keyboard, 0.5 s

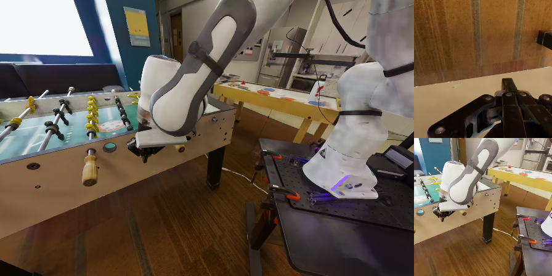R -213 343 362, -32 95 -1, -78 -28 -56, 0. Camera 415, 3 55 84, 100 -5 0

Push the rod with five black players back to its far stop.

> a34 r1 w48 i2 l3
